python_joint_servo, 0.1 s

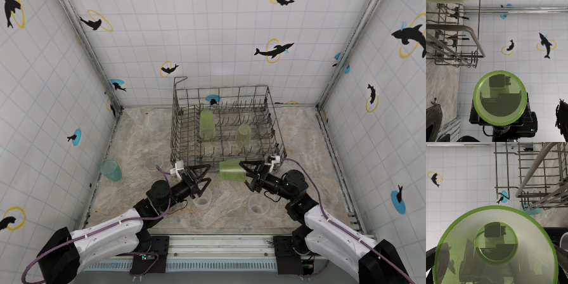R joints 32 48 15 31 -30 90, 215 -77 241, 49 87 -2, -1 -2 -100, 82. L joints -51 48 15 31 5 -90, 198 47 241, 58 -81 -2, 1 -2 100, 94. Camera -171 15 971, 57 2 -82, 0 -100 -2
right.servo_j([0.550, 0.832, 0.266, 0.546, -0.521, 1.578])
right.gripper.move(0.082)
left.servo_j([-0.888, 0.836, 0.268, 0.548, 0.083, -1.572])
left.gripper.move(0.094)

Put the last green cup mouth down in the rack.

right.servo_j([0.662, 0.831, 0.264, 0.542, -0.342, 1.586])
right.gripper.move(0.077)
left.servo_j([-0.941, 0.834, 0.271, 0.542, 0.000, -1.574])
left.gripper.move(0.095)
